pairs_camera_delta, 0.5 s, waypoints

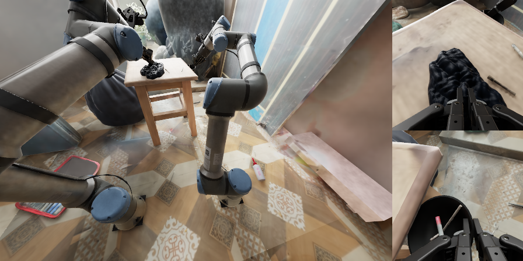R -20 -490 835, -58 33 74, 68 -31 67, 8. L -240 -365 580, 22 2 97, 93 30 -22, 9. Camera 747, 5 -69 -72

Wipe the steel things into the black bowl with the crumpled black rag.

R: position x=+13 y=+27 z=-23 grip=-8 | L: position x=+30 y=-8 z=+9 rotation rx=+0.0 ry=-0.2 rz=-0.2 grip=-9
